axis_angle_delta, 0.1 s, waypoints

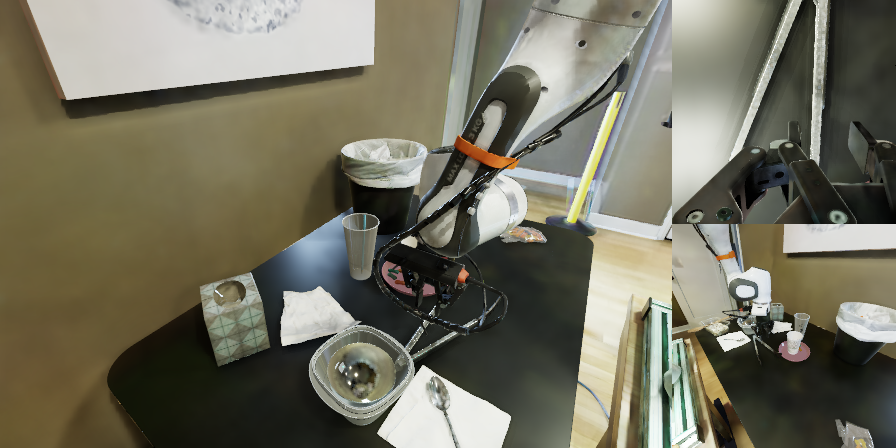R 441 41 71, 0 0 -100, 100 4 0, 41. Camera 224 569 568, 59 -65 -47, -75 -66 -4

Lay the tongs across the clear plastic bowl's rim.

position: 0.0 0.0 -2.0; rotation: -0.36 0.44 0.82 0.6; gripper: 4.1
